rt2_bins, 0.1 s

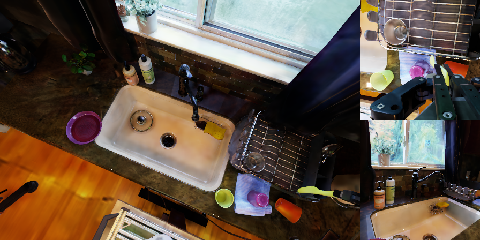R 470 -406 347, 16 24 -96, 8 -97 -23, 8. Camera 306 55 912, 31 13 -94, 41 -91 1

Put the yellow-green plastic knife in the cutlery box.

0 133 118 131 121 127 121 254
